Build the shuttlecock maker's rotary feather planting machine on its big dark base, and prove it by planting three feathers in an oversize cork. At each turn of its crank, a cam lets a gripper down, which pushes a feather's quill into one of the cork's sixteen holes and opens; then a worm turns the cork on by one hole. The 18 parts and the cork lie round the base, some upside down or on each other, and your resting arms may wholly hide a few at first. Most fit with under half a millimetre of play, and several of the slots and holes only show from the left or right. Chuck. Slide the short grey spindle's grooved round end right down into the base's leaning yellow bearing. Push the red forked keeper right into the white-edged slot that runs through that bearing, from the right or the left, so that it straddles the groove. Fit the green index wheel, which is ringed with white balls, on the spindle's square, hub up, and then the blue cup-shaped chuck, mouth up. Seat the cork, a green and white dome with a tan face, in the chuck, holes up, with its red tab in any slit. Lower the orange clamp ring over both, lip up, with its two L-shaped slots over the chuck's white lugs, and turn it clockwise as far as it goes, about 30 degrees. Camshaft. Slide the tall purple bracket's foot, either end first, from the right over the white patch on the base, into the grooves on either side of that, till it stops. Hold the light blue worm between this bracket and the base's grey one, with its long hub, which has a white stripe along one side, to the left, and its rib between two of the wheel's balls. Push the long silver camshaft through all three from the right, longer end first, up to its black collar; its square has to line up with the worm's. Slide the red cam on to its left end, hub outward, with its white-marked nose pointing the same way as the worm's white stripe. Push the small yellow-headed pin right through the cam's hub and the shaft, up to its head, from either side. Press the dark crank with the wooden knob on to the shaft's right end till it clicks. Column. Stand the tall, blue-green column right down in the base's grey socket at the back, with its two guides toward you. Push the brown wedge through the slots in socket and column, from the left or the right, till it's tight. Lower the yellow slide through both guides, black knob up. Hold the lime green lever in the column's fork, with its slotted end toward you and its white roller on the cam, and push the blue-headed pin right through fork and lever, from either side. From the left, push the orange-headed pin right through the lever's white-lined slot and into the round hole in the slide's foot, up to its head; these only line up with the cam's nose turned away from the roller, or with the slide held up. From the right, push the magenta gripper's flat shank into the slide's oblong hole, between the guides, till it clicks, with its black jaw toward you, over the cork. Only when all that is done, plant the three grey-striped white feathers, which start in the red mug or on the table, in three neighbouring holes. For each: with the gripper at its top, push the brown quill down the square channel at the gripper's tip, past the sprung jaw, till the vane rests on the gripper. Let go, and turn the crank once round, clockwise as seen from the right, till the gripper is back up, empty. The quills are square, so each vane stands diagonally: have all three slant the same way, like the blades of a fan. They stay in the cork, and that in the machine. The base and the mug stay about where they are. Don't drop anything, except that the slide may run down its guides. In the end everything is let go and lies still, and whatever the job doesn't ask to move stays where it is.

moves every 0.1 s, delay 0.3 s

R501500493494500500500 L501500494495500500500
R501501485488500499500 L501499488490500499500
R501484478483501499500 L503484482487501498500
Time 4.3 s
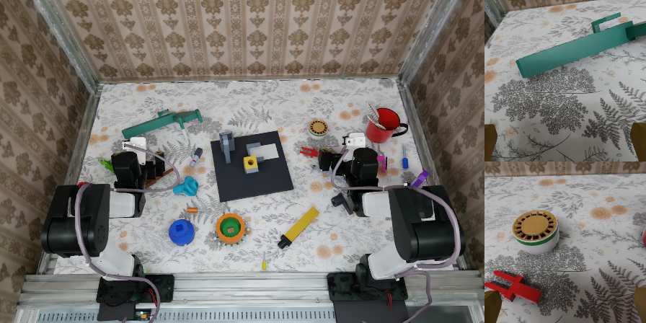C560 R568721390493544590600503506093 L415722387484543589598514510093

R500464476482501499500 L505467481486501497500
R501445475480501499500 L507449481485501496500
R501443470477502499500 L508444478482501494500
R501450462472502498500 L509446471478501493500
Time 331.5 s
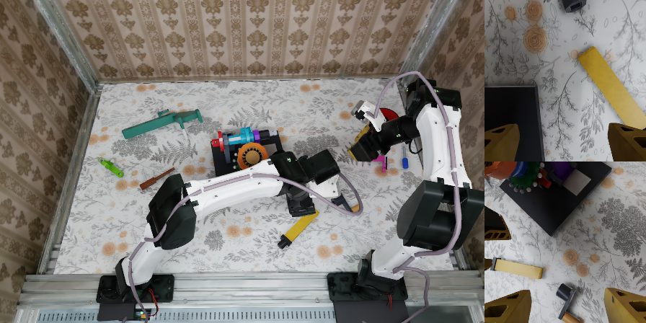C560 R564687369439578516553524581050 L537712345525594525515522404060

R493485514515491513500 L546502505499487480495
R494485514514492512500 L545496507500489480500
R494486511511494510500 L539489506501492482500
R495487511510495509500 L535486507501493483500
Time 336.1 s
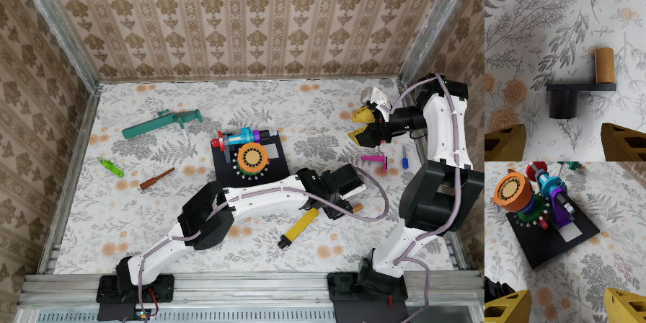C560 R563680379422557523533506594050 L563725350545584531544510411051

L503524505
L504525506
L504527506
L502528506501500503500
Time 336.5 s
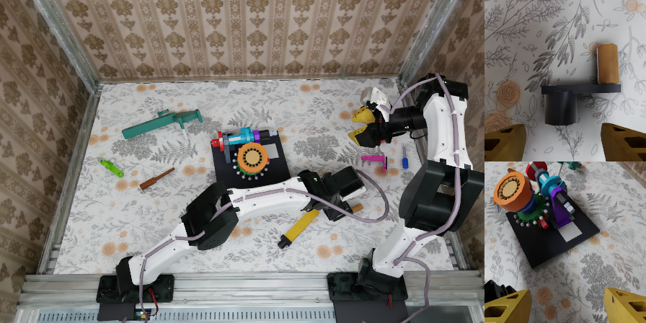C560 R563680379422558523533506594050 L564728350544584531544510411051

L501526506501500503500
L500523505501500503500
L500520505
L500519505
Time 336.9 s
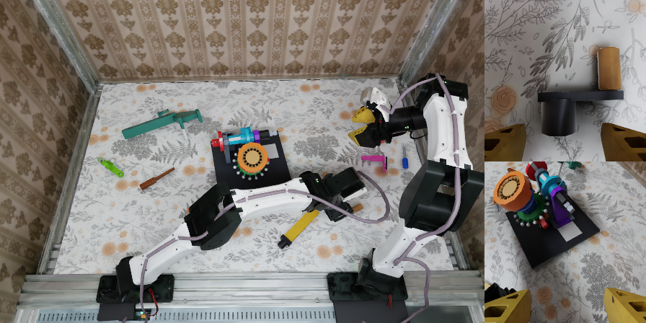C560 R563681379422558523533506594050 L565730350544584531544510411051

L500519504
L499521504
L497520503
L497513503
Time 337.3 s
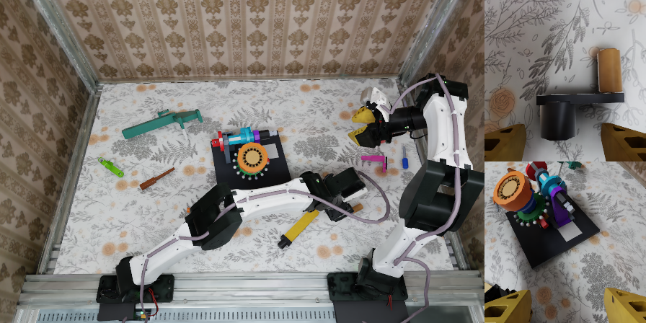C560 R563681379422558523533506594050 L566731351544584531544510411051

L498503503
L499499502
hold
hold
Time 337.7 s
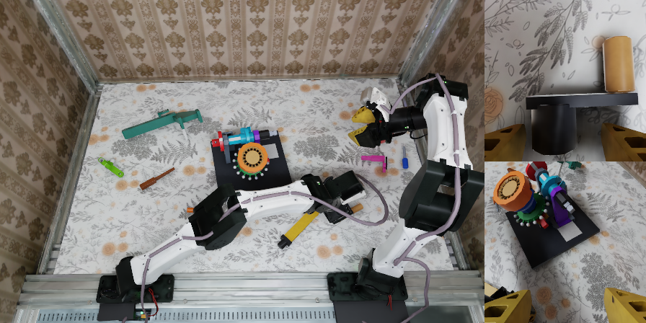C560 R563681379422558523533506594050 L566736351542585530543511410051

hold
L498501500
L498501500
hold
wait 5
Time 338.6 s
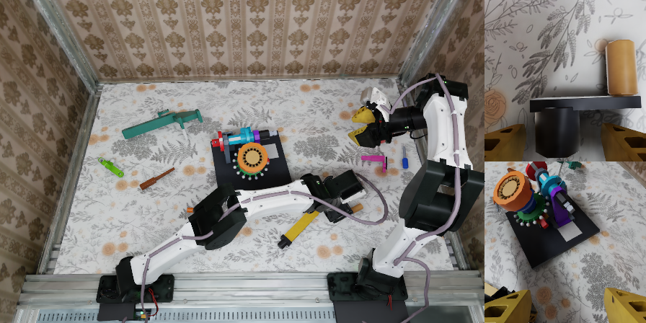C560 R563681379422558523533506594050 L566736351542585531543511411051

hold
L500499500500500500460
L500499499500500500460
L500499499500500500469
L500499499500500500474
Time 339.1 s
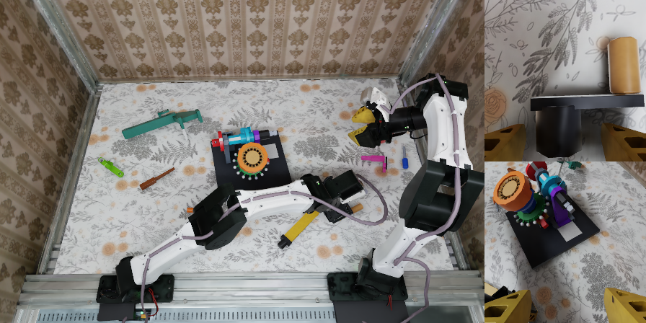C560 R563681379422558523533506594050 L566736352542585531543511411042

L500499499500500500474
L500499499500500500474
hold
hold
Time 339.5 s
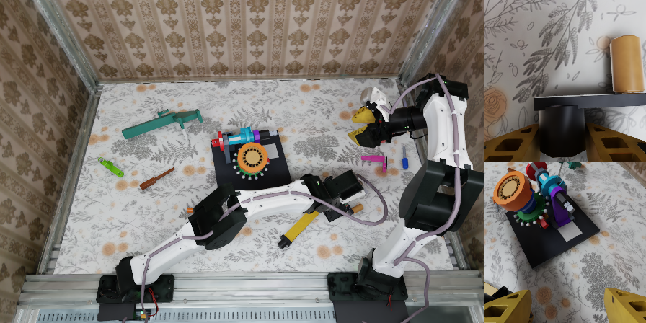C560 R563681379422558523533506594050 L565736352542585531543511411028

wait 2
R489500500 L496492499499499501490
R478500500 L492484499498499503490
R481500500 L481475496497499505490
R485499499 L470467493497499507490
R495498500 L472467493497499506490
R498500500 L470459496499501503490
R498500499 L471453500501503499490
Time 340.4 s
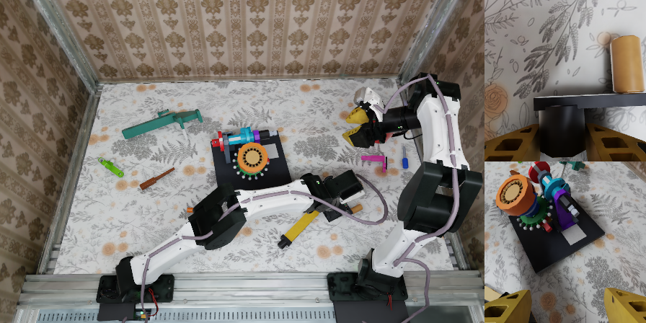C560 R559681379421558522533509594050 L564736351540587530543512411028

R498500499 L469452501502504499490
R498499499 L473445505505507496490
R498499500 L477443507507510494490
L478446506509512493490
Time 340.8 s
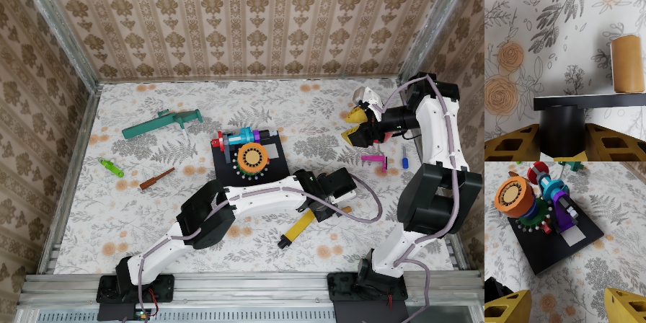C560 R559681379422558523534508594050 L554730349534590528542513410028

L485445511513515490490
L492444516516517487490
L500447519519519486490
L507449521521519485490
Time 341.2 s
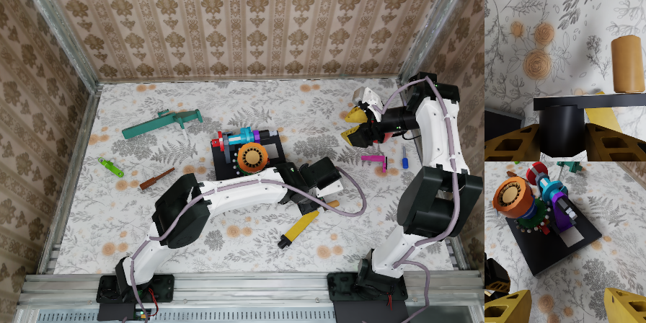C560 R559680379422558524534506594050 L543719350535588531535518408028

L513452522523519485490
L517454521524519486490
L519454522525518486490
L520452523526517485490
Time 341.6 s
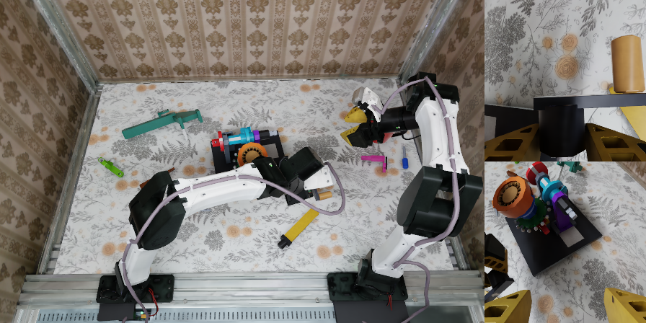C560 R559680379422558524534506594050 L539710355545581538522531408028

L520451523526516485490
L521451523527515485490
L521449523528515486490
L521448522529514486490
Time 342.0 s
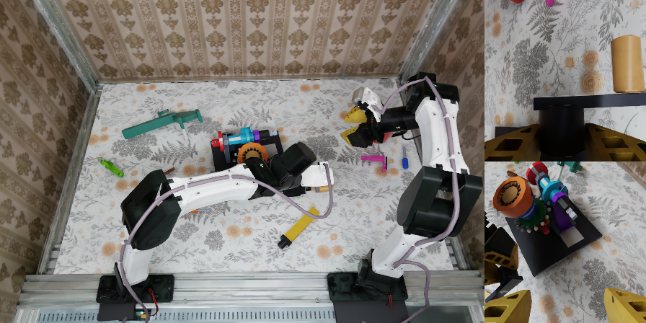C560 R558680379422558524534506594050 L540707360555570545510548413028

L520448521529513486490
L519449520530512487490
L518452519530511488490
L517454519530511488490
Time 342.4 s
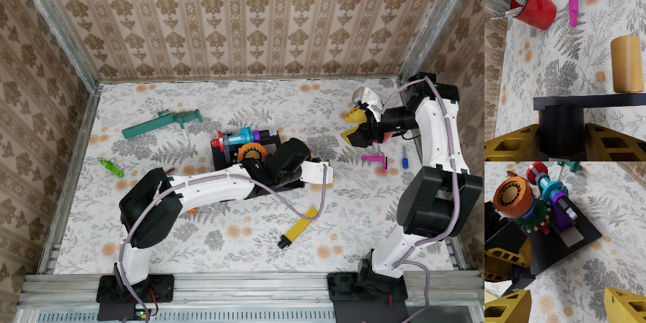C560 R558680379422558524534506594050 L543702367563557553503566425028

L516458519530510489490
L515463518530509490490
L513473512523507492490
L512480509522507494490
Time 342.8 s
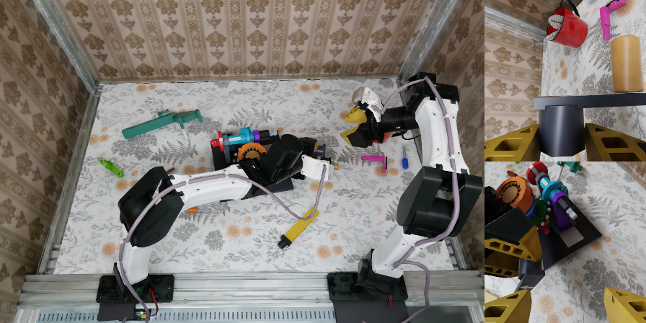C560 R558680379422558524534506594050 L546694372571539559501583444028

L511482508521506495490
L510483508519505494490
L508485509519505494490
L507487509519504495490
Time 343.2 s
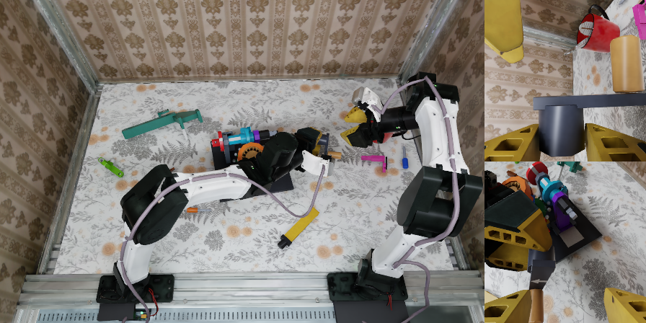C560 R558680379422558524534506594050 L548689376574523563502593463028

L507488508517504495490
L506490508516504496490
L506491507516504496490
L505492505513504496490
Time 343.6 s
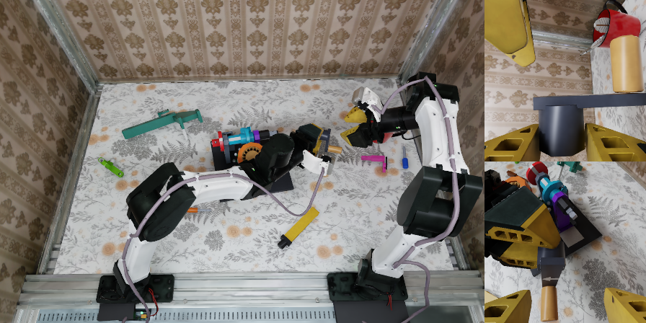C560 R558680379422558524534506594050 L548687379575513565502598478028

L505493502509504496490
L505492499506504496490
L506491498505505495490
L506493498504505495490
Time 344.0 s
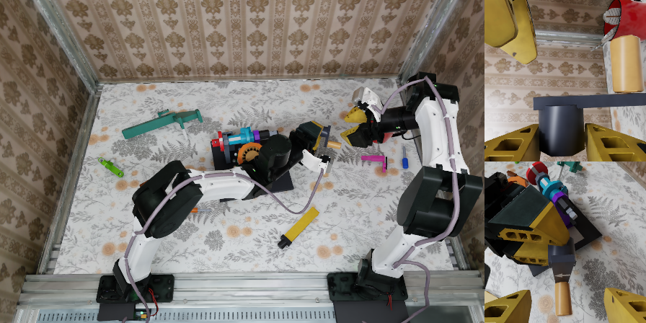C560 R558680379422558524534506594050 L548688382575507566501599489028

L506494498503505496490
L505496499502504497490
L503496500502502498490
L502496500
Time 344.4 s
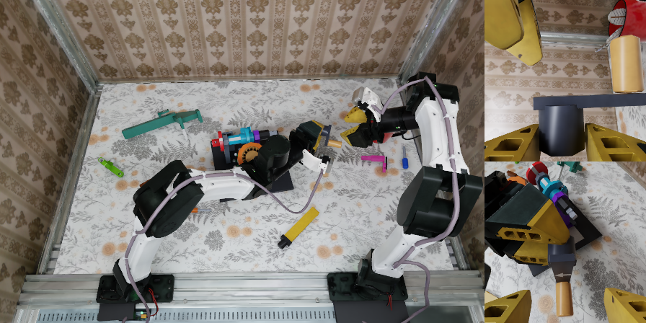C560 R558680379422558524534506594050 L549686382576503565502600492028

L501496500
L501497500
L501498501
hold
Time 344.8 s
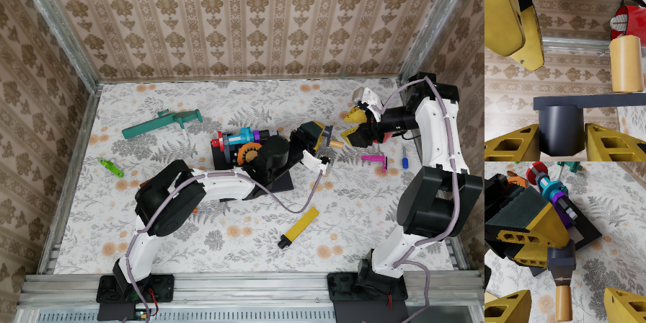C560 R558680379422558524534506594050 L550686381577501563504600494028

hold
L500498500
L500498500
L500497501
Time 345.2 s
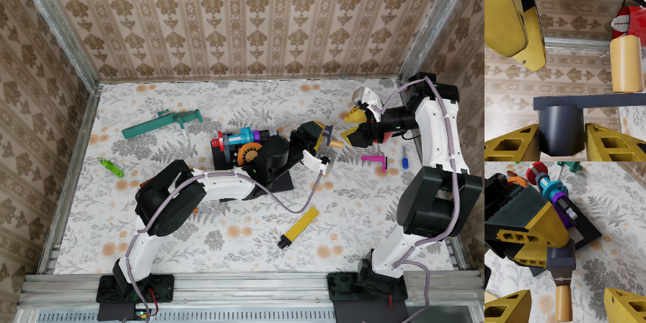C560 R558680379422558524534506594050 L550686381577501563504600494028

R493505501499499501500 L500498500
R487509502498498501500 L500498500
R487508503 L500498501
R492505507 L500498500
R497503509503501500500 L500498500
R497504510503502499500
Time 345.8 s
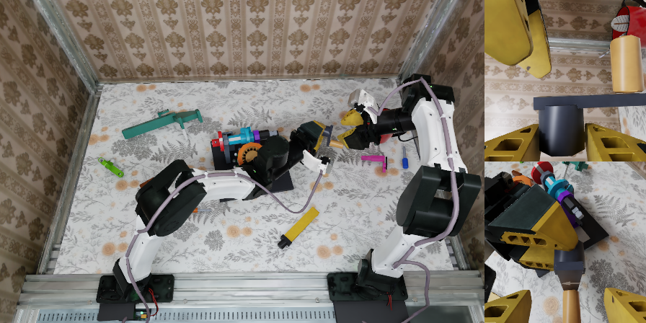C560 R556682377421558520531510594050 L550686381577501563504600494028

R494505510503501499500
R496502510504501499500
R496501510505501499500
R497502510505502499500
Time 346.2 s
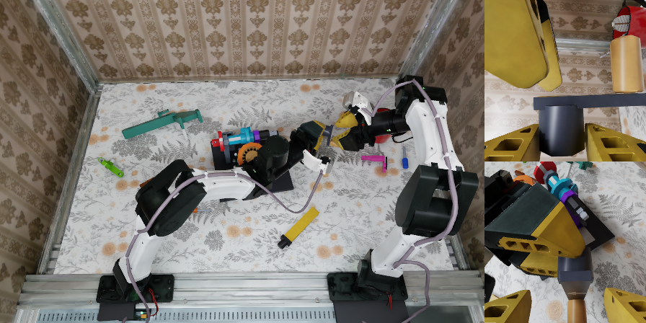C560 R553684378421558519531512594050 L550686381577500563504600494028

R496502509504502499500
R495500509505501499500
R495498510506501499500
R496498509506501499500
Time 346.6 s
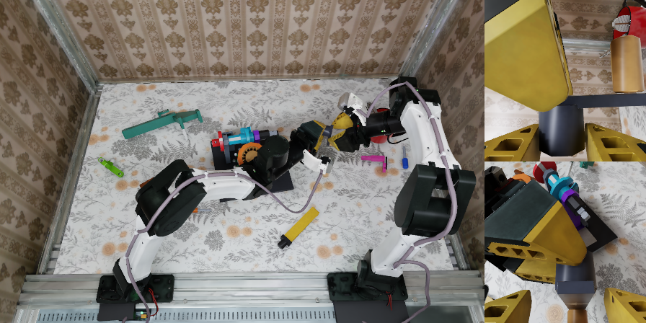C560 R551687378421558518531513594050 L550686381577500563504600494028

R498497508505501499500
R501495508506501499500
R502493507506501499500
R502494507506501499500
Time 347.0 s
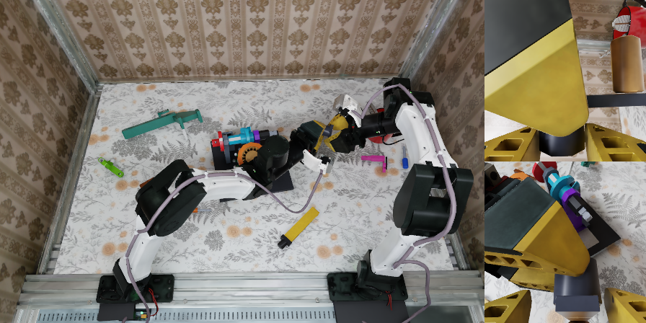C560 R549688379420558517530513594050 L550686381577500563504600494028

R502494507506501499500
R502494507506501499500
R502494505505501499500
R501496504503501499500
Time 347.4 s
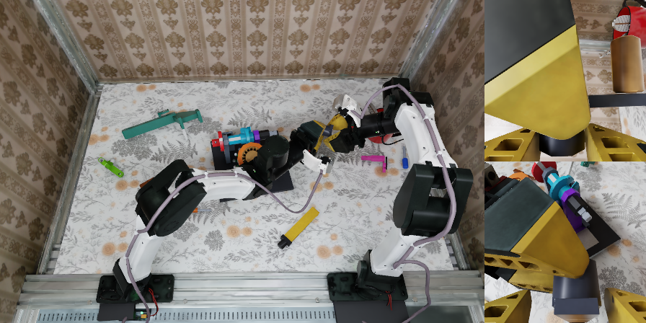C560 R549689379420558518531513594050 L550686381577501563504600494028

R501498502
hold
hold
hold
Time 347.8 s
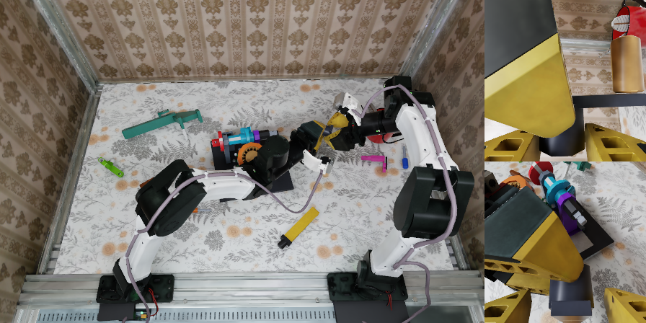C560 R549687380421558521531509595050 L550686381577501563504600494028

hold
R500500500500500500460
R500500500500500500460
R500500500500500500468
R500500500500500501473
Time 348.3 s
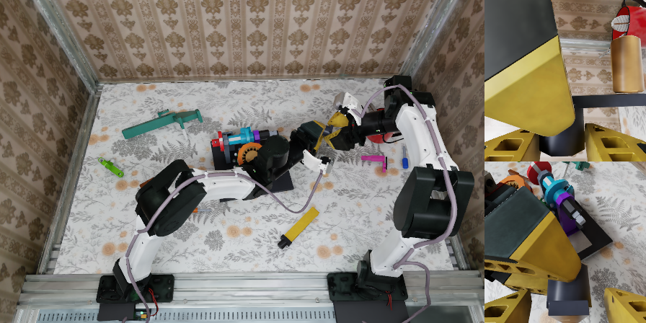C560 R549687380421558521532509594041 L550686381577501563504600494028

R500500500500500501473
R500500500500500501473
hold
hold
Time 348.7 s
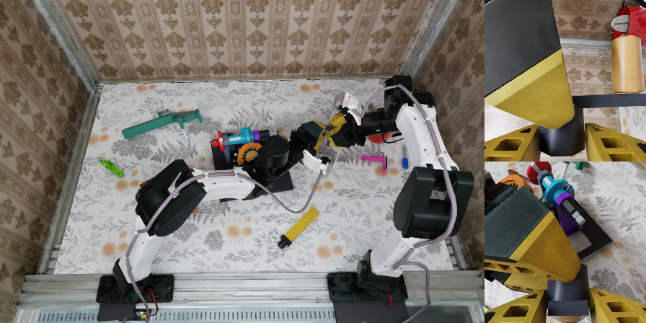C560 R549687380421558521532509594027 L550686381577501563504600494028

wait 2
L500497500500500499514
L499496500501500499507
L493495493501500498506
L487494486
L477498481500499500500
L468499480500498501500
R499498500 L461492489500495503500
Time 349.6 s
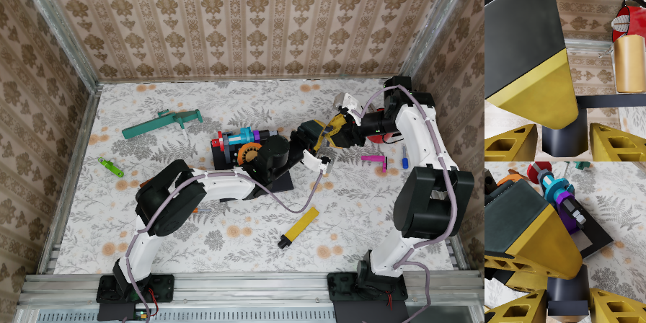C560 R549688380421558521532509594027 L550686381577501563504600494035

R499498500 L456486499500491504500
R499498500 L463485504501491503500
R499498503503497500490 L462487514498488504500
R499499505505495500490 L461494522495486506500
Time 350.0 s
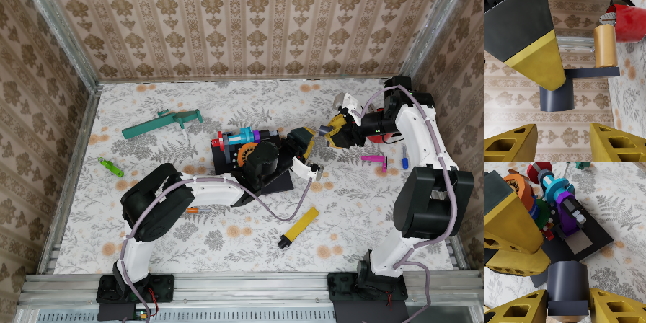C560 R549688380421558521532509594027 L542687376577504564501600493035

R500499507507493500490 L459500525492485508500
R497502513509491500490 L457500528491484507500
R494506518510489500490 L457496529491483506500
R492511520510488500490 L457493530491482504500
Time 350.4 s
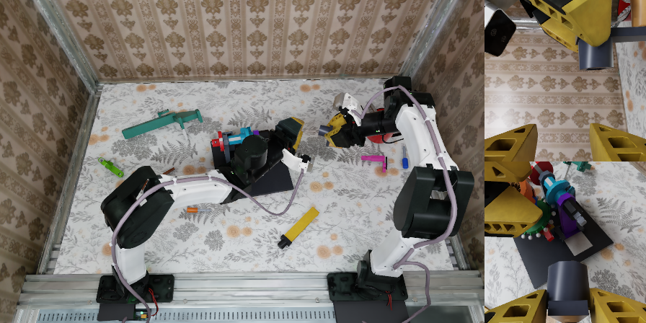C560 R549687380421557521530507595027 L533679380571504570500600493035

R493510515508491500490 L468493521493486502500
R490511516510490500490 L466494520492486501500
R488512518511489501490 L464497522491485501500
R486516521512487501490 L459496526491484501500
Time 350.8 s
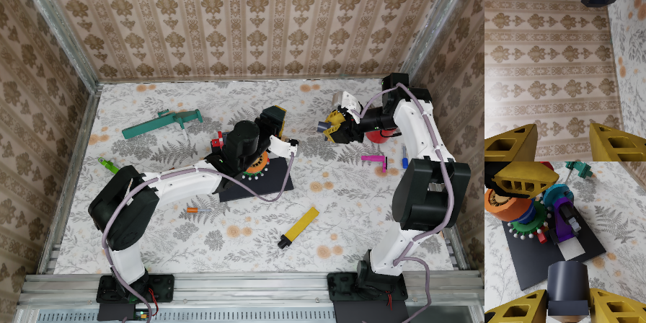C560 R548688384419555519522499597027 L522678389559514579495599486035

R484520523513486501490 L454497528490482501500
R483520523514486501490 L453499527490481501500
R484518521514487501490 L456501523490482501500
R483520521515487501490 L455504521490482501500
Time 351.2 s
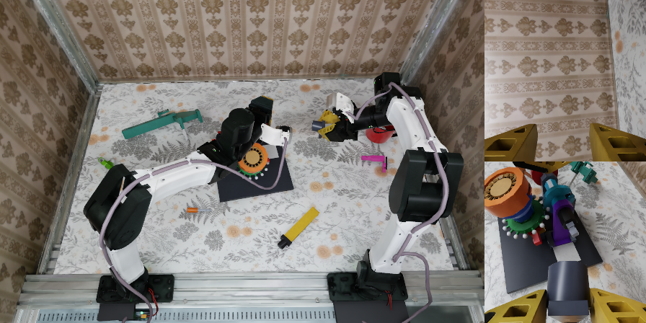C560 R545692387417553516513491599027 L514678396549521585495598479035

R482521520515487501490 L453507521489481501500
R483521519514488501490 L455509519490482501500
R481524518514488501490 L454512519490481500500
R481526517514488502490 L454518518489481500500
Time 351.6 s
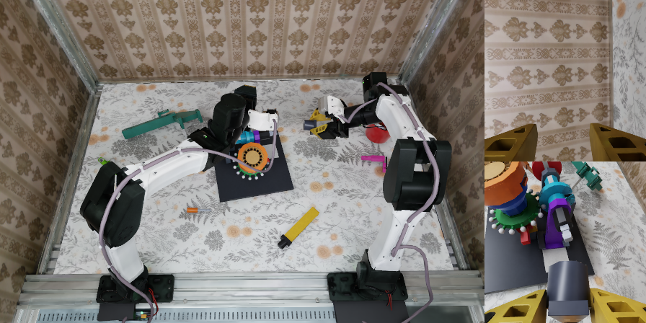C560 R541697392414550512501479598027 L502678405534529589497596471035

R481526516513489502490 L456521517489482501500
R480526513510490502490 L456526517489482501500
R479526511508491501490 L456533517488481501500
R479525509507492501490 L458538516487482502500
